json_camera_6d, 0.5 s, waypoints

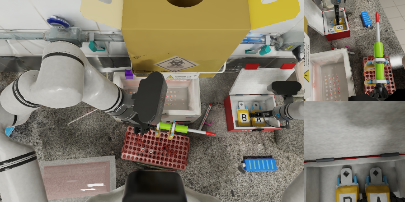R 468 66 832, 0 15 99, 100 2 0, 50. L -3 66 554, 39 34 85, -21 94 -28, 8. Camera 845, 0 -29 -96
{"right": {"position": [0.468, 0.066, 0.832], "rotation": [0.020, -0.989, 0.149, 1.000, 0.019, -0.004], "gripper": 0.050}, "left": {"position": [-0.003, 0.066, 0.554], "rotation": [0.897, 0.072, -0.437, -0.212, 0.936, -0.281], "gripper": 0.008}}

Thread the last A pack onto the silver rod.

{"right": {"position": [0.454, 0.038, 0.755], "rotation": [-0.018, -0.994, 0.105, 0.999, -0.014, 0.038], "gripper": 0.007}, "left": {"position": [-0.003, 0.065, 0.554], "rotation": [0.897, 0.073, -0.437, -0.213, 0.936, -0.281], "gripper": 0.000}}
